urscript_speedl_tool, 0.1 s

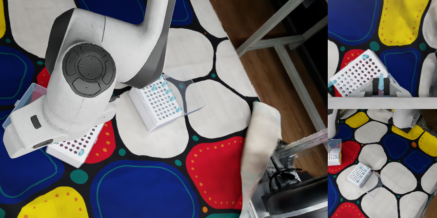R 64 670 240, 0 100 2, -86 1 -52, 8. Camera 761, 36 83 42, 92 -40 0

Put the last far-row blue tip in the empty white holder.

speedl(in_tool([-0.002, 0.000, 0.004, 0.00, 0.00, 0.00]), a=5)
rq_move(247)
